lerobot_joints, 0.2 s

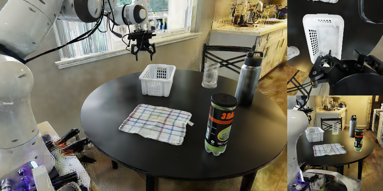R joints 16 47 6 -63 -8 110 -12, 731 239 180, 3 -6 -100, -58 81 -7, 88. Camera 2 -569 490, 59 67 -45, 74 -67 -2
{"j1.pos": 15.5, "j2.pos": 46.5, "j3.pos": 5.9, "j4.pos": -62.9, "j5.pos": -8.3, "j6.pos": 110.1, "j7.pos": -12.3, "grip.pos": 100}

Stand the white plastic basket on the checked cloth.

{"j1.pos": 16.2, "j2.pos": 48.3, "j3.pos": 5.2, "j4.pos": -62.7, "j5.pos": -9.3, "j6.pos": 112.3, "j7.pos": -11.0, "grip.pos": 100}
